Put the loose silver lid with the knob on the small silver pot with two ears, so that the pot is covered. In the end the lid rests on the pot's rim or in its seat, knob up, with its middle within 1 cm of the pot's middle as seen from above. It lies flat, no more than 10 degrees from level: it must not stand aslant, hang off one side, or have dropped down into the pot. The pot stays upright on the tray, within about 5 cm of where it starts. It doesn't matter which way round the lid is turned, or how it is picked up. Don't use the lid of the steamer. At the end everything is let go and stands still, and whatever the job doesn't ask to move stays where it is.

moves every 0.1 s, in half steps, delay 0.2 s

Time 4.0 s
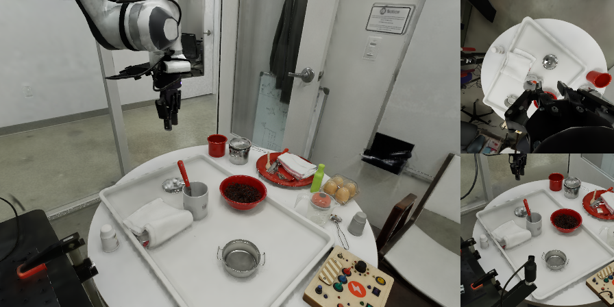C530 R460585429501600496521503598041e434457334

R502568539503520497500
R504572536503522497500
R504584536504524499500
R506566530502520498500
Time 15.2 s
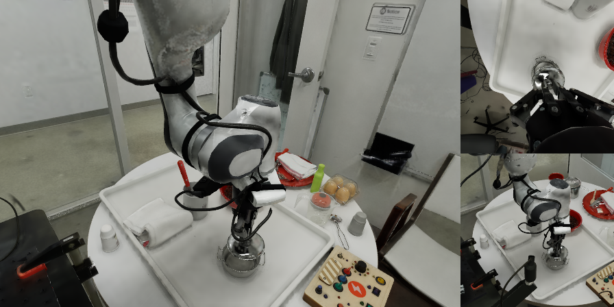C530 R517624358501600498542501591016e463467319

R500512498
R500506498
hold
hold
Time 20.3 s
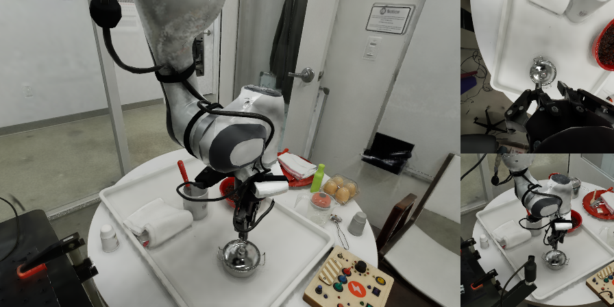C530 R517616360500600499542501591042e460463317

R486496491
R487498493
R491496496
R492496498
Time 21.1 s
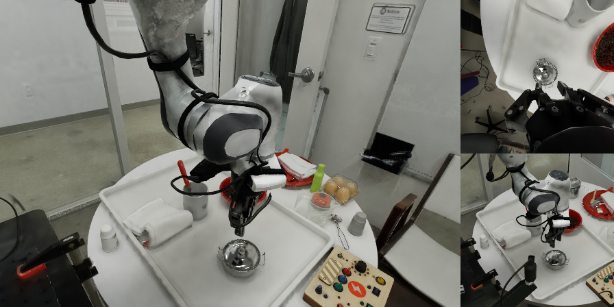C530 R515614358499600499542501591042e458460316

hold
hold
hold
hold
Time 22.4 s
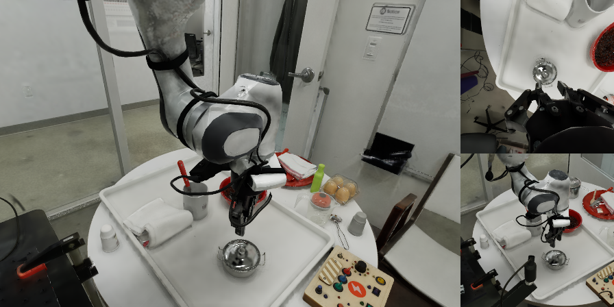C530 R515614358500600499541501591042e458460315

done
